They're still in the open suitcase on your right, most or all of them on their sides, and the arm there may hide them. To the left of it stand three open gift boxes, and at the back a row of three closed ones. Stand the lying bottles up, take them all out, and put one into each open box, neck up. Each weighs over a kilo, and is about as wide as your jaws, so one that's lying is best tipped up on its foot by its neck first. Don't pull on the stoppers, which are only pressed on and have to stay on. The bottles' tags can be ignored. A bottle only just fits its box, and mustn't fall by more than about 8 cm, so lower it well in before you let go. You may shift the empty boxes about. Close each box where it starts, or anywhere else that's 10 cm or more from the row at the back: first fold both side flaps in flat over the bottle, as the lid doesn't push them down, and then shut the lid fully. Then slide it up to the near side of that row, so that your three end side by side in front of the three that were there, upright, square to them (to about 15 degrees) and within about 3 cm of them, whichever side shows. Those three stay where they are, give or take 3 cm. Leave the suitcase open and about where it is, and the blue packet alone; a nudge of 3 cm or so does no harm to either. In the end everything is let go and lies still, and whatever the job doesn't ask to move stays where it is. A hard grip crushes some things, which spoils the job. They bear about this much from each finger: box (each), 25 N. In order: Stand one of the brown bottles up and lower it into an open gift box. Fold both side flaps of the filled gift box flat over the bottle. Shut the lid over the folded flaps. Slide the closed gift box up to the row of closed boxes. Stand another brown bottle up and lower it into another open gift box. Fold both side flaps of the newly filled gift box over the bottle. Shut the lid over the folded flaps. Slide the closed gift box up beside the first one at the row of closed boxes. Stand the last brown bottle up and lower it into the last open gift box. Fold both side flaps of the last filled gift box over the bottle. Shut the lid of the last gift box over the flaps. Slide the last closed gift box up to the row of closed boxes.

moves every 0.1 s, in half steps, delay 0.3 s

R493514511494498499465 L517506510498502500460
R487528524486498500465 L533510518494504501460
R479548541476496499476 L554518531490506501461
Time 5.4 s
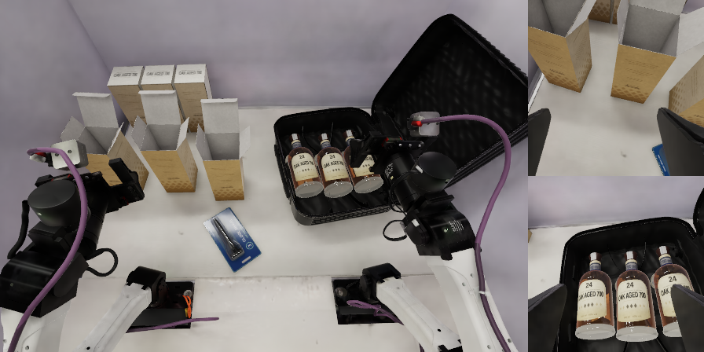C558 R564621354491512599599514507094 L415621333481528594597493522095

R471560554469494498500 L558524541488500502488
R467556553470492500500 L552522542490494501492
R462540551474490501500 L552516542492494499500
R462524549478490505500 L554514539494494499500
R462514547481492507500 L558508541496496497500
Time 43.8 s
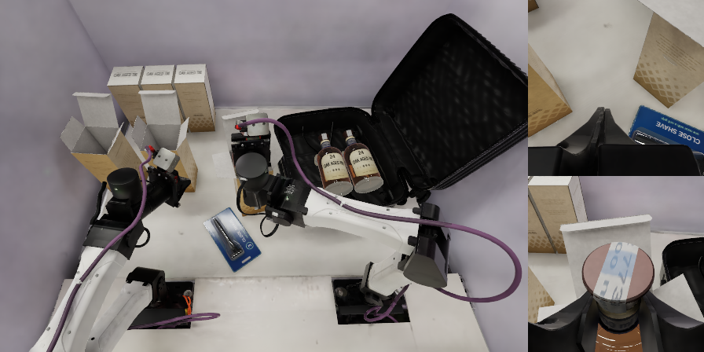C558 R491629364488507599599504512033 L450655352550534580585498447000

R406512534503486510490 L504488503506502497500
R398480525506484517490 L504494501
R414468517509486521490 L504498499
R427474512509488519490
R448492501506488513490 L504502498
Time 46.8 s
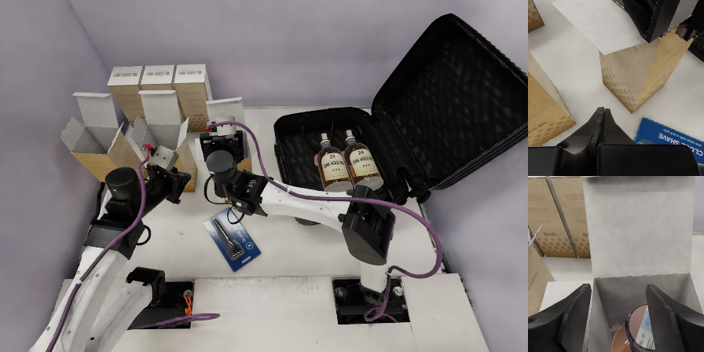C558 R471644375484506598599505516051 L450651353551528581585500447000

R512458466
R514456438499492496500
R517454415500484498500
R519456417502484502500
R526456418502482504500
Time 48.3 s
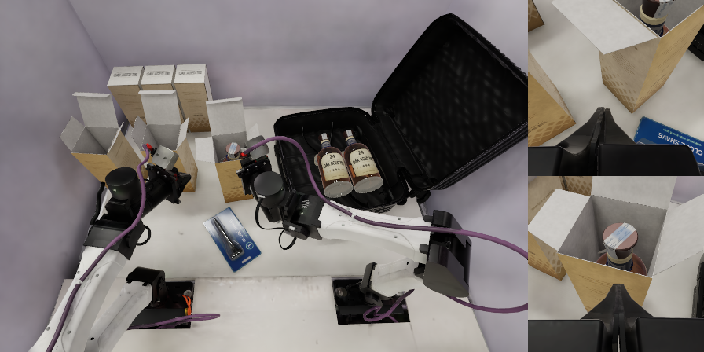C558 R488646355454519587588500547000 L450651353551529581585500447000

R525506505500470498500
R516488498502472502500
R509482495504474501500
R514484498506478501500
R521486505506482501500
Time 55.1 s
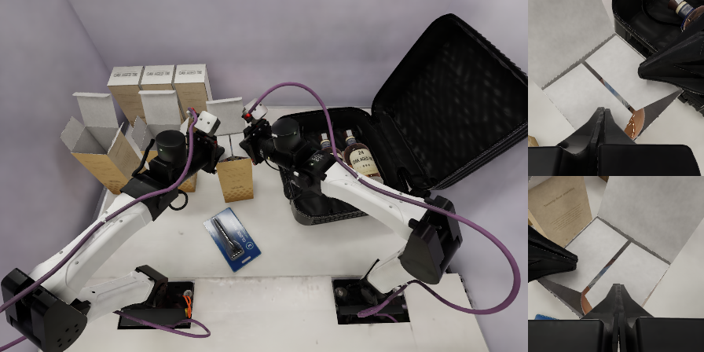C558 R485644369429530563567501575000 L474642369553530579583500444000

R498496500 L493478511504494498500
L495478509504496498500
L495484509
L495492505
L495498505
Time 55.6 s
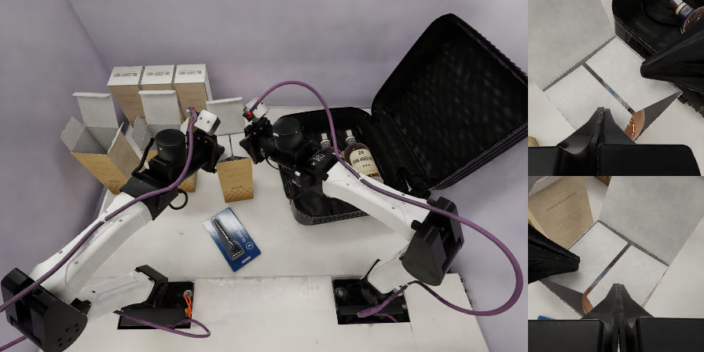C558 R485642369428529564567501574000 L474641369554529579583500444000

L494500503
hold
hold
hold
hold
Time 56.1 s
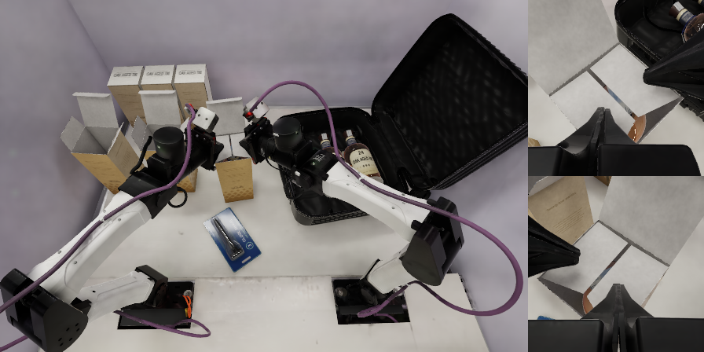C558 R485642369428528564567501574000 L473639370553528580583500445000

R511494509 L494494485
R524488515 L486488468
R534488526503492506500 L478490440500500500540
R543492535507486509500 L471490417502500498540
R541496533510480513500 L472504409500500500540
R536502532516472516500 L477536404494500503524
R532514528518464518500 L486558407489498506520
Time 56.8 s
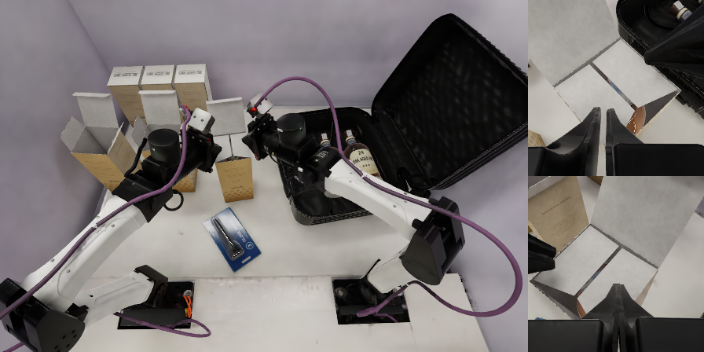C558 R488640372428527564567503575000 L470636366552527581584500446023

R523516521518466516500 L488566427487496508511
R509522535516468512500 L496578450487488508500
R492534547513470508500 L500588472489478506500
R478548565506476503500 L513608490487470506500
R474538578504484501500 L517610504490464503500
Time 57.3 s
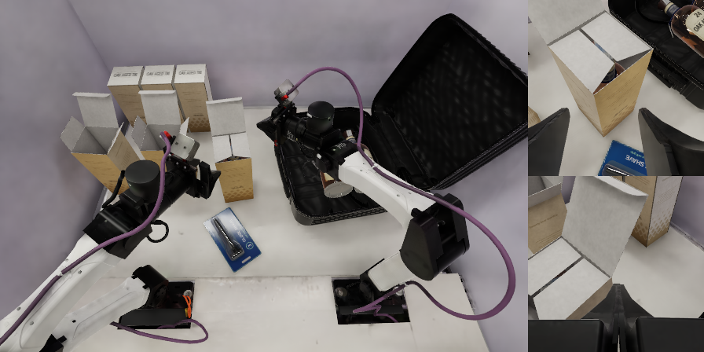C558 R497636382419512557558504581000 L466635349552523582584500446062

R479512559506492501500 L508570513498468500500
R473502542508494501500 L509564519502464498500
R470508532506496501500 L511562521503462496500
R457514524 L520578518501460496500
R449528515 L524588517501458496500
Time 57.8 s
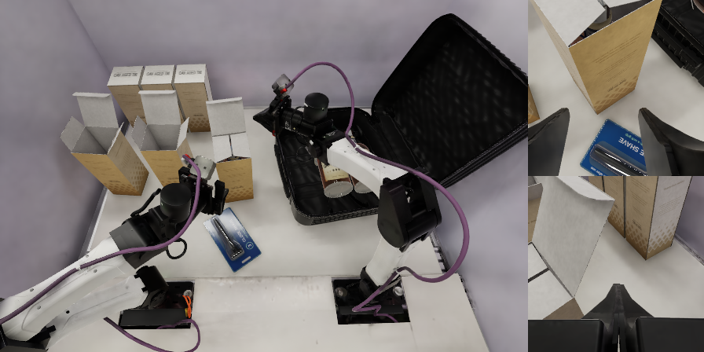C558 R494643394413509549550504587000 L469653347539533586591501458062

R443524495 L520594518499456496500
R440510490 L518588514501456494500
R456486486 L516580512505454491500
R470472484498504496500 L516578512505454489500
R483482460493504491500 L517580510505456491500
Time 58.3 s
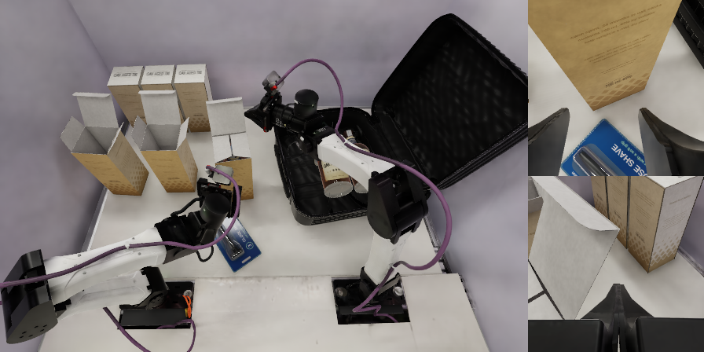C558 R486642397412506547547502588000 L474670350519537591598504478062

R490490435488504485500 L520574512505456491500
R496496408486502482500 L524564511509458489500
R502500391487500479500 L521564509507460491500
R507518410487502479500 L506550501506468497500
R512544418485504476500 L493526495504478499500
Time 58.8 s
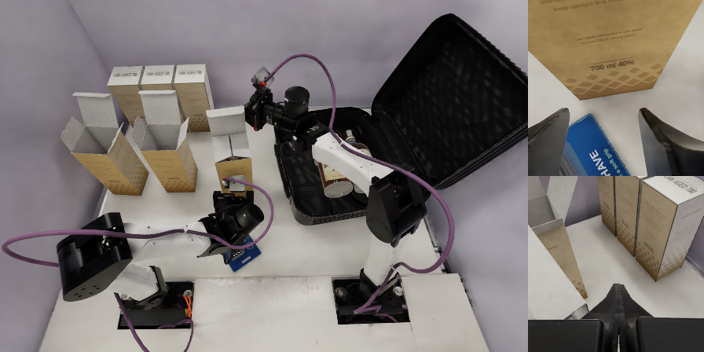C558 R481636392412507547548502588000 L478688353496539592600504503062

R512562424482506472500 L485506490506488503500
R512570440483506474500 L484496488505494505500
R513570444485504476500 L486496488505496507500
R514572452489504479500 L486496488503498510500
R515592462489504481500 L489496489503500510500
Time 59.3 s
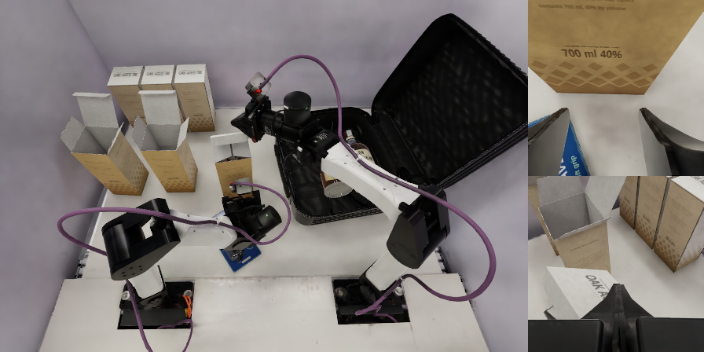C558 R480630375412513546547502588000 L481696355484539591598498518062

R512600468492502485500 L491496491503500508500
R509600479494502489500 L491498495503500506500
R508590483499502492500 L491500495
R504566485 L494502497
R502548486506502497500 L494502497
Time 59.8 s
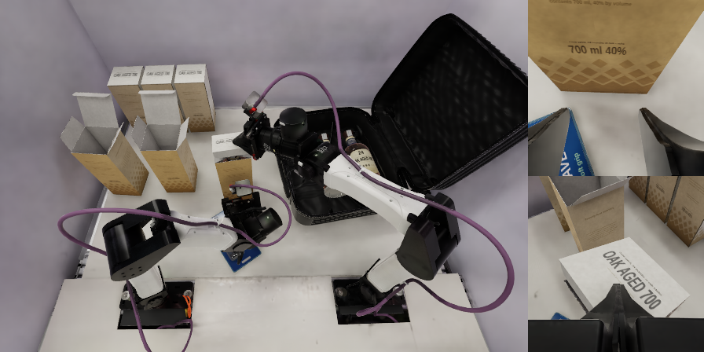C558 R481640367414523545547504588000 L481695354482537591598499519062

R502540488 L494504497
R504540487 L496504497
R510522487499500492500
R516506486497500492500
R516506486497500492500
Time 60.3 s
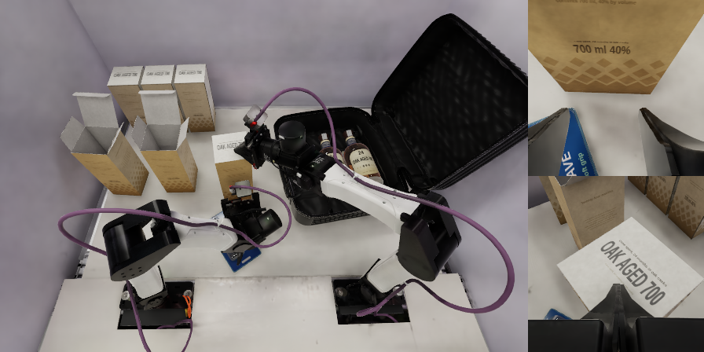C558 R481646366414522546548503588000 L480695353481536591598501520062

R520492485497500492500
R519484489499500494500
R519478491499500494500
R517474492
R517478494
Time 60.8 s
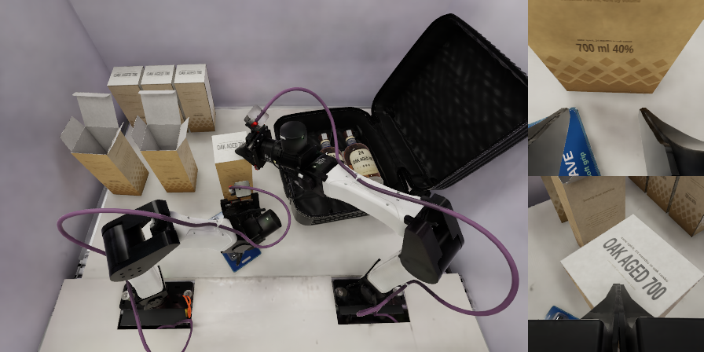C558 R482645365414523546548503588000 L479695353481536591598501520062

R517484494
R518488496
R517488494
R518486496
R515490494
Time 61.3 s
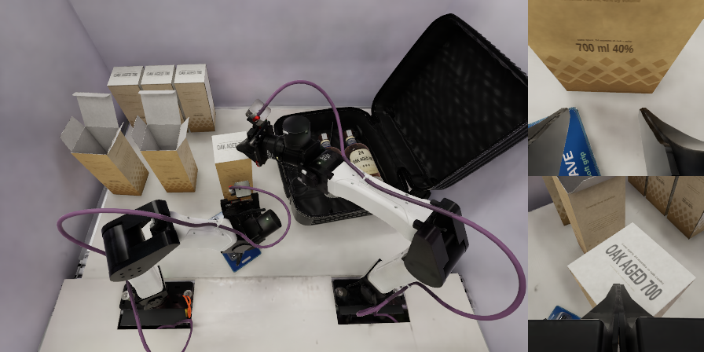C558 R483640364415523547548503587000 L479695353482536592598501519062

R513496494
R511502494
R509504495
R509502495
R510502497
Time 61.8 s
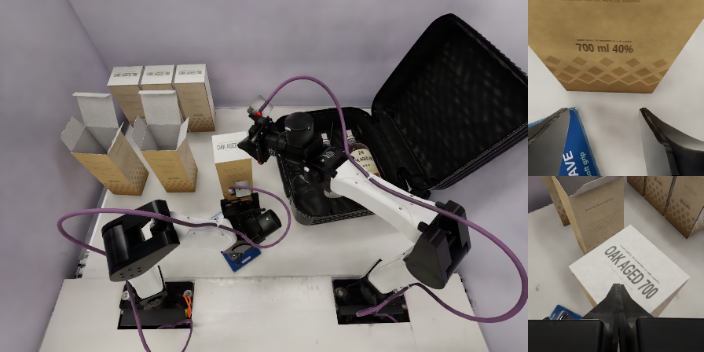C558 R484638364415523547549504587000 L479695353482536592598501519062

R508500497
R506500497
hold
hold
hold
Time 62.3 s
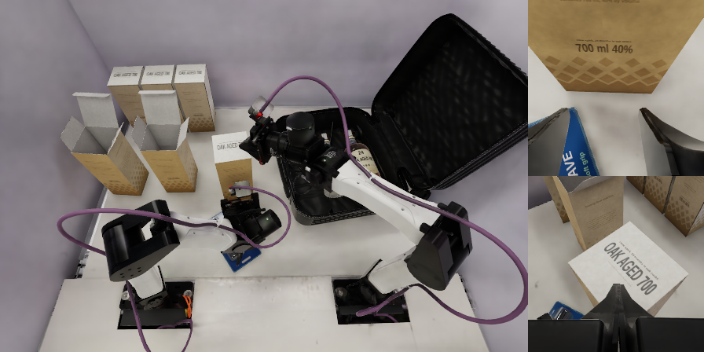C558 R485638364415524547549503587000 L479695353482536592598500519062

hold
R511504507498504496540 L498500512
R522506515493510493540 L497500523
R544508531488520485540 L493500537
R564506542483528478522 L490500550
R577514550478536473518 L488502562
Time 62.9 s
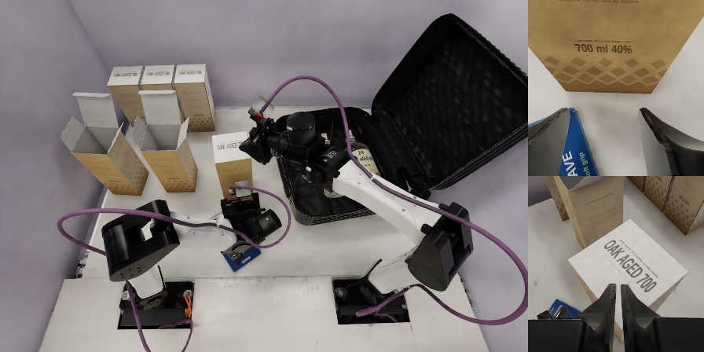C558 R486639364415526546549502587023 L480695353482536592598501519062

R583528552474538469509 L492502566
R585550551469540466500 L493506573
R586570553465540462500 L490508582
R586586553463542460500 L482504595
R587590551463542460500 L481498603
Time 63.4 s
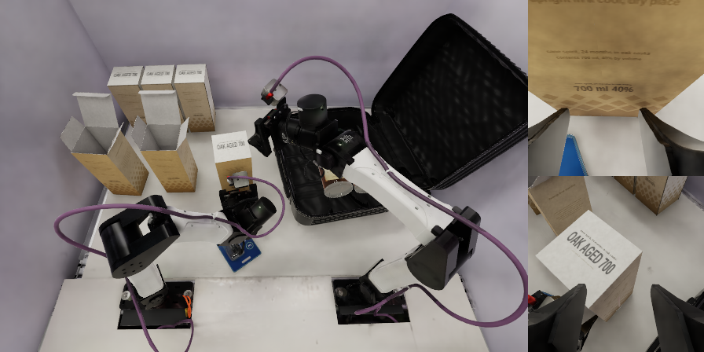C558 R497633371426536557562503579059 L478694361483536592598500518062

R565576534472530469500 L490490582506496497500
R565574532472530471500 L495486583505498495500
R567574534474530471500 L495486583505498495500
R555562533479528477500 L498486577505498493500
R561572538477530475500 L493484584509498491500
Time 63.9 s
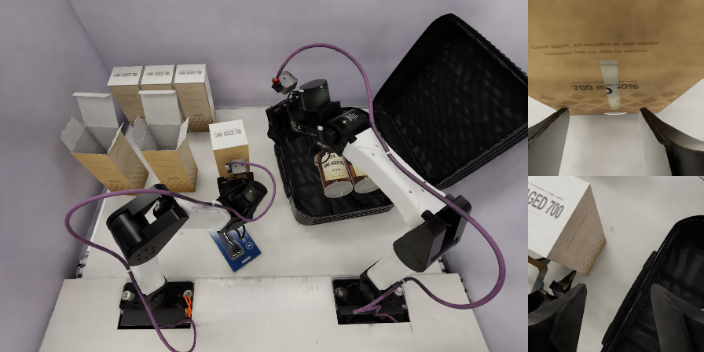C558 R511641380447557563577502564059 L475697372482538591598504518062

R565580536477532475500 L491482584509500491500
R557570535479528477500 L492484578509502493500
R561578534479530477500 L490482582509504491500
R563580534477532477500 L488480582509508491500
R559574533479530479500 L492480576509508491500
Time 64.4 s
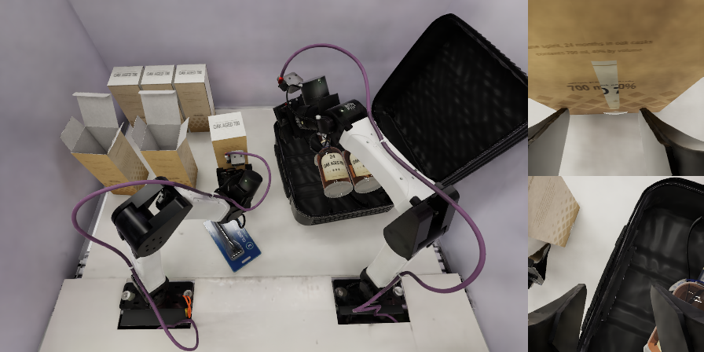C558 R521648386464569563585497552059 L474698381483539590599505516062

R563580534477534477500 L490480578509510491500
R567584534477534475500 L490478580511512493500
R560578530479532477500 L492478576511514493500
R566584530479534477500 L496476565511510491500
R570584529479536475500 L501474552513506490500
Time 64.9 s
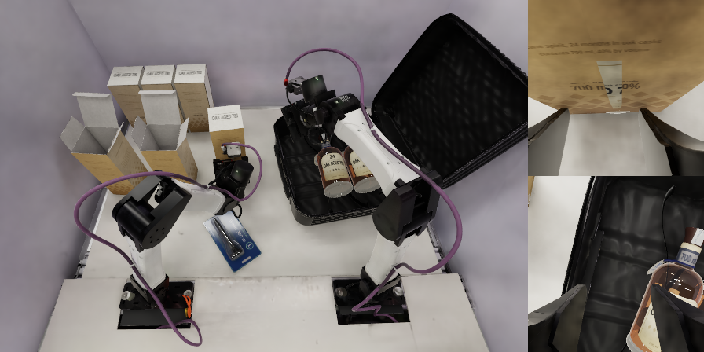C558 R531658392481578559591491541059 L471698389488540591599505511062

R564576526481534476500 L506474544513502490500
R568580527479534477500 L507474541513500490500
R568580523479534477500 L505474542513500488500
R565574522479532477500 L507472541513500488500
R550560512483526480500 L507474537513500488500
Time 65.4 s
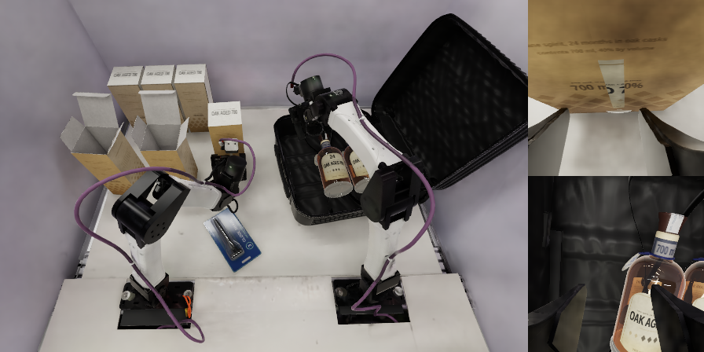C558 R540669399499585553595483528059 L469699392492541591600506506062

R545556504484524482500 L506474528511498491500
R538548499486522484500 L504478518509498493500
R539546503486522484500 L503482510507498495500
R539550503486520484500 L503484506506498497500
R536550499486518484500 L502488504
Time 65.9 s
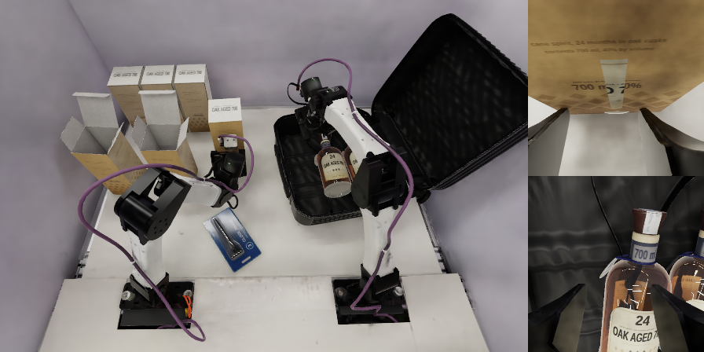C558 R548677404512588546596477518059 L470698397494539592600503506062

R534546496486516486500 L500490502
R530542496488516485500 L500494502
R530540498488516487500 L498496500
R530540498488516487500
R526540495488514487500
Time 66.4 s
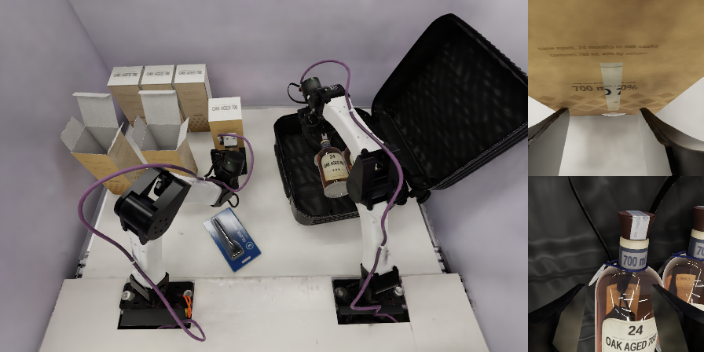C558 R552680406519589542595473514059 L470696398494537593600501506062

R523536491491514489500
R519532488491512489500
R517530488493510491500
R515530490493510491500
R515530490493510491500
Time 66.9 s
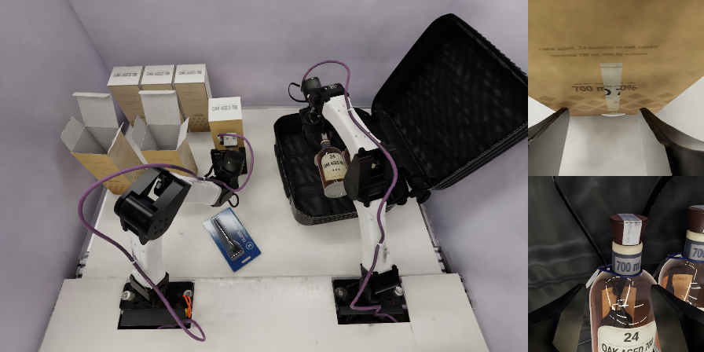C558 R554682407522589540595472511059 L470696398494537593600501506062

R513530490491508491500
R511526491491506493500
R505516493494502497500
hold
R498488502
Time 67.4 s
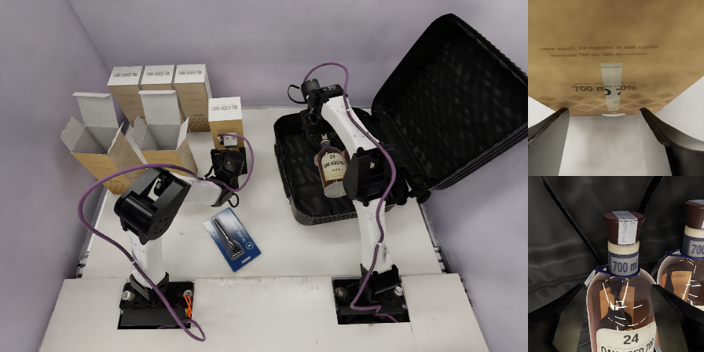C558 R555685407526589537595469508059 L470696398494537593600501506062

R498486502
R498488502
R498488502
R498488502
R498488502
R498488502
R498488502
R498488502
R498488502 L494496499504492499521
R498488502 L488490498508484501521
R498490502 L486488498510476501515
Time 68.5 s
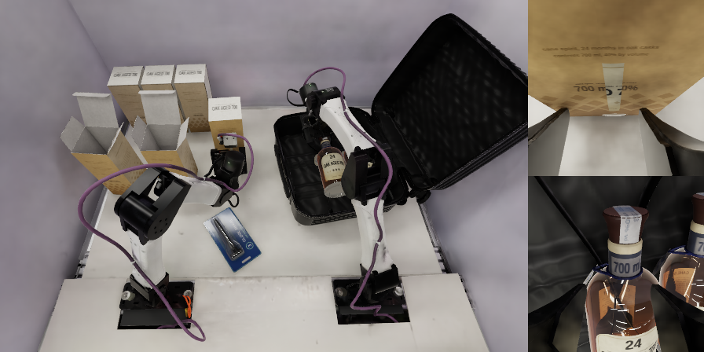C558 R556687405528590534594468508059 L470696398494537593600501506062

R498492502 L490488497512476498500
R498496502 L507492493514474498500
L523502489514474500500
L535510487514474502500
R500504500 L539520489513476504500
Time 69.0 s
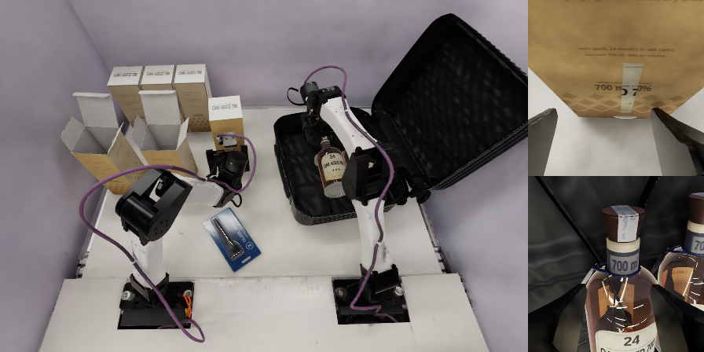C558 R556686406528590535594468508059 L468692397483531594598503517083

R500504500 L525526493511474507500
R500504500 L512530498507474509500
R500504500 L502532502507472509500
R500504500 L499532504506472511500
R500504500 L499530504506472511500
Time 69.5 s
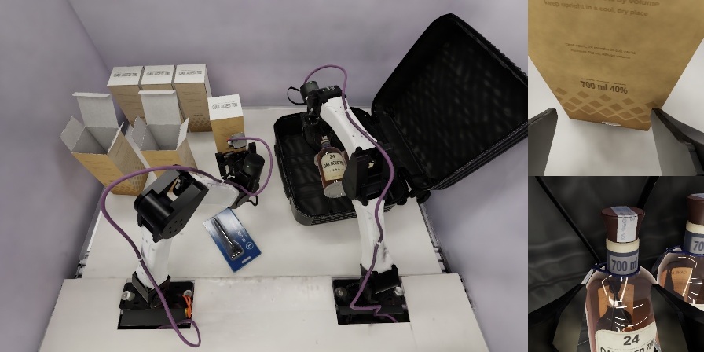C558 R556685406527589535594468508059 L473688397465517592594501535083

L497530504504472514500
L505540509500480514500
L510548517496488515500
L508552517490498515500
L504554516486504516500
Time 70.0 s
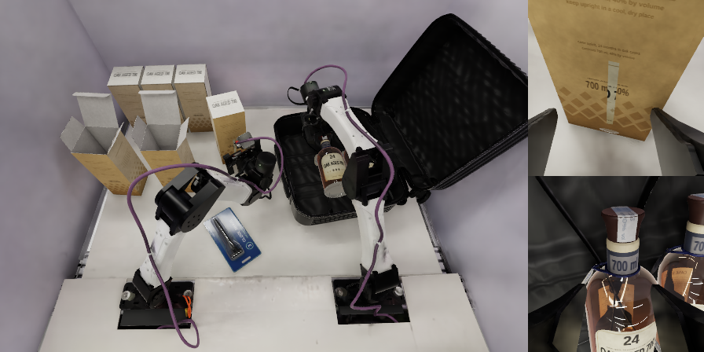C558 R556686406527590535595468508059 L474686399448506585585495553083

L498552516484510516500
L495550521484514516500
L479550527484516516500
L466550535482516516500
R500504498 L451552541482514516500
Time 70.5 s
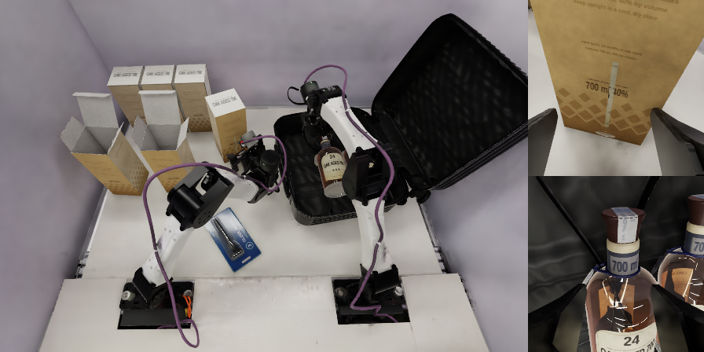C558 R556686406527589536595468508059 L476686401441502581580491559083

R500504498 L439558540480512517500
L430562535476512519500
R500504498 L425566532475510521500
L423566530473510524500
L421564530473508522500
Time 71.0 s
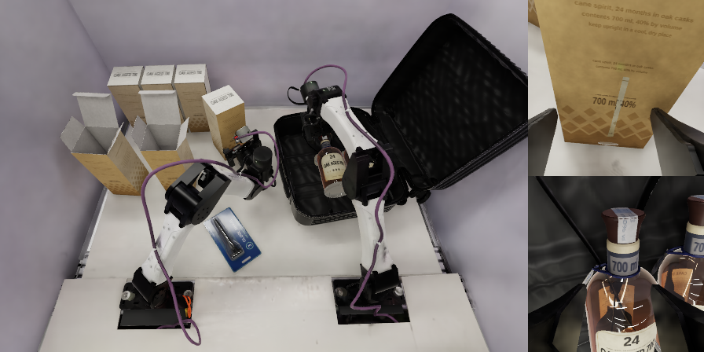C558 R556686406527589536595468508059 L472684407443501582582487556083

L419564529473508522500
L419564527473508522500
L420564524473508522500
L426562522472508520500
L438562516472506520500
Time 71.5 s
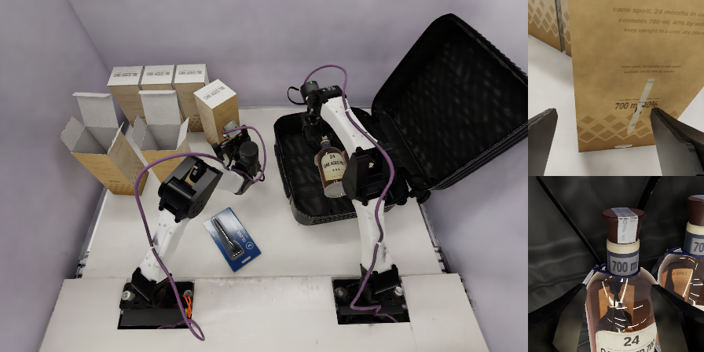C558 R556686406527589536595468508059 L462685413444500583582488555083

L431562513472502520500
L425562512472498520500
L421562510472496518500
L414562507472492518500
L410564506472490518500
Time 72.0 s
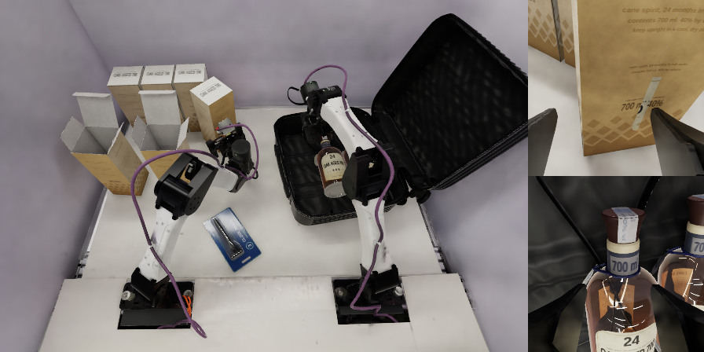C558 R556686406527590535595468508059 L458685416447500585584489552083

L406564504472488518500
L404564502472486516500
L405564500472486516500
L409564498472486516500
L413564497472486516500
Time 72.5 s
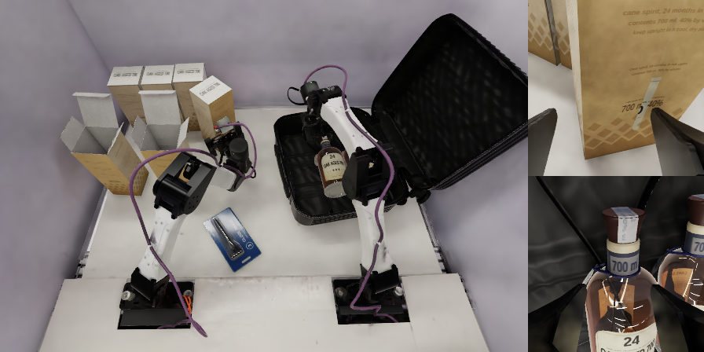C558 R556686406527590535595468508059 L458685418449499586586489550083

L415564495472486516500
L415564495472486516500
L415564495472486516500
L415564495472486516500
L415564495472486516500
L415564495472486516500
L415564495472486516500
L415564495472486516500
L415564495472486516500
L415564495472486516500
L500500500500500500500
hold
L494502501
L490504503
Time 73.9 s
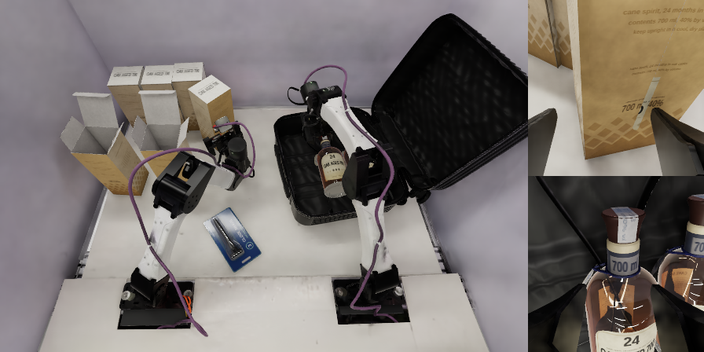C558 R556686406527590535595468508059 L457685419449499586586489550084

L490510503
L492512503494502503500
L490512503495502505500
L492512503495502505500
L496514502493502505500
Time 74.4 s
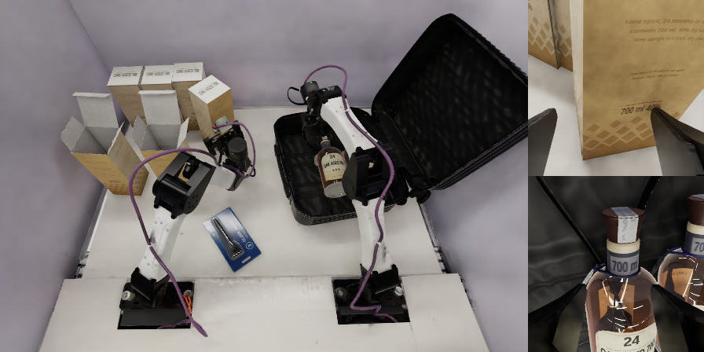C558 R556686406527590535595468508059 L457684418448498586585487551084

L506518501488504504500
L520526497482506504500
L533534494474508503500
L549542486468510504500
L557548474464512505500
L566552465462514505500
L569552457463516507500
L569544457467516506500
L559536460472514506500
